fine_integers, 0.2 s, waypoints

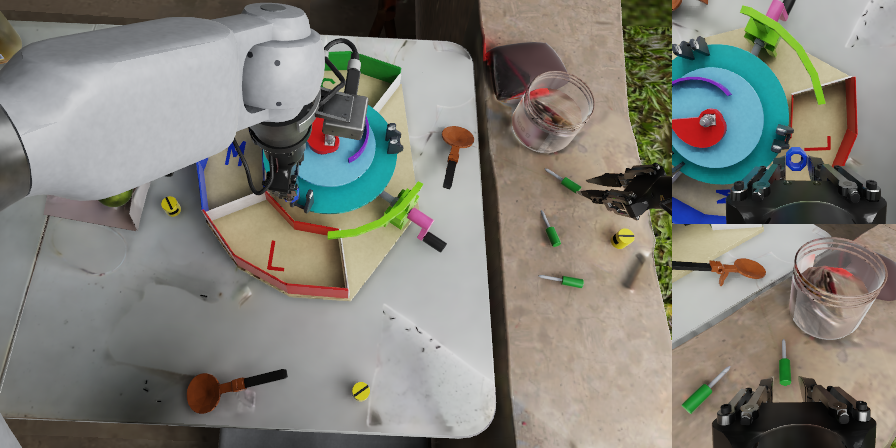R 541 -429 42, 42 48 -77, 76 -65 1, 28. L 454 50 175, 2 2 -100, -99 10 -2, 23. Camera 122 -27 896, 37 1 -93, 4 -100 0
54116,-42868,4232,-24755,-11404,-8863,2764,45429,4951,17515,-20831,23125,-20,2273

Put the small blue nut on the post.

54125,-42851,4239,-24753,-11410,-8863,2668,46994,4138,17631,-20713,23166,77,0
